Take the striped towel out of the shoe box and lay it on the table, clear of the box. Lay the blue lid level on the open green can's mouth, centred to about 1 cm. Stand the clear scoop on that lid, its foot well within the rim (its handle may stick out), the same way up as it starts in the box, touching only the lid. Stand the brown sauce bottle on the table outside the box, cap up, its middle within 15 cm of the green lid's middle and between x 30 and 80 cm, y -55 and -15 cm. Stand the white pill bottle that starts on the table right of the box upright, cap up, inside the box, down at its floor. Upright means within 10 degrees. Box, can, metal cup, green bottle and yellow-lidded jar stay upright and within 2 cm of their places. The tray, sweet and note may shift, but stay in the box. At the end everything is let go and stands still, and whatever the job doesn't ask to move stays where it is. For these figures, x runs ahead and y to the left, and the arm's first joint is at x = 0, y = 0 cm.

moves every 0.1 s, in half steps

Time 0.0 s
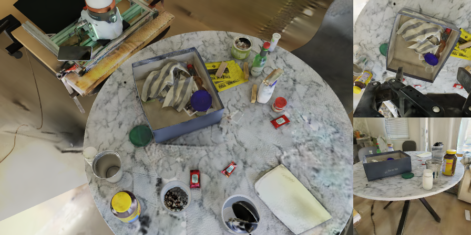C563 R486646429503597475582512555088e394587524

R510550490503514507462
R523602478506526513462
R533646468508538520465
R539670457510544524476
R542678449509546526487
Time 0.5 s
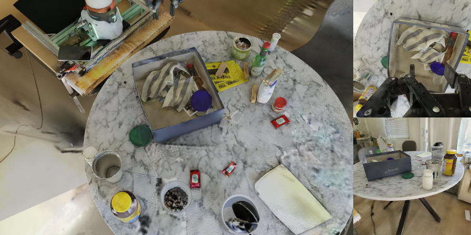C563 R490666427491598480589517541052e405582516

R545676447510546524500
R547672448510548524500
R551666447512548525500
R555664445512548525500
R560666444512548523500
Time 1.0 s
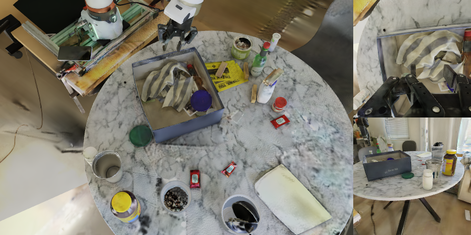C563 R495698421472596492594529516050e428577492

R549620454507534516500
R537572464504522509500
R525526474501510504500
R518494481498506502500
R509482485496502501500
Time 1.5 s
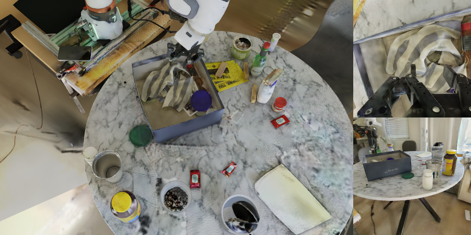C563 R500712417467594500594533507050e440581473

R504482489495502503500
R497486493
R494492497
R494496499
R496500499
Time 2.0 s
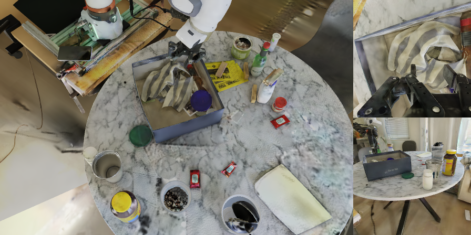C563 R501710416466594498594534506050e440581473

R496500501
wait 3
R492522500
R484546501
R476568499
R474586499
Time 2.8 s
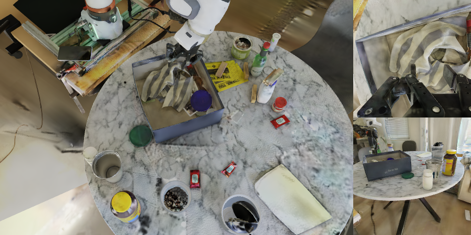C563 R498713416464593498593536506050e441582472

R480580498
R486568497
R492554498
R494546497
R496534497
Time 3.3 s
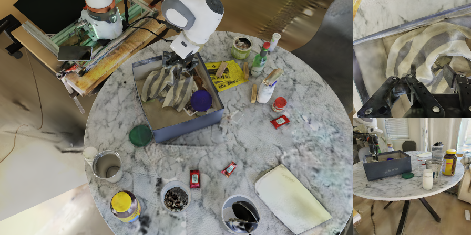C563 R495722416464593498593536506050e443583468

R498526498
R500520498
R500518498
R500518498
R498516500
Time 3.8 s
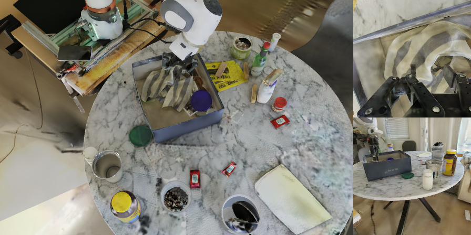C563 R495724415465594498593535506050e443584467

R498514502
R498510502
R497508504
R497506506
R497504506
